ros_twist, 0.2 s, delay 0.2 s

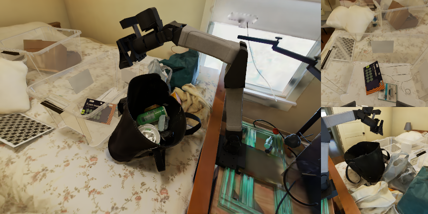R 526 40 389, 87 5 -49, 5 -100 -1, 72. Camera 132 553 677, 31 -71 -63, -90 -44 6

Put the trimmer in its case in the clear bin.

twist: {linear: {x: -0.101, y: -0.039, z: 0.004}, angular: {x: 0.01, y: 0.10, z: -0.09}}
gripper: {position: 0.072}
